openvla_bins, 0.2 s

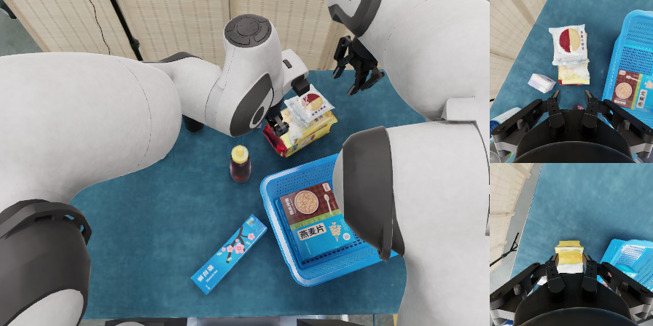R 254 -206 819, -18 47 86, 51 80 -33, 51. L 63 -101 777, 18 28 94, 50 80 -33, 51. Camera 851, 0 -38 -92

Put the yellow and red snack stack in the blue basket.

128 135 146 128 128 128 153 127 135 147 128 128 129 152
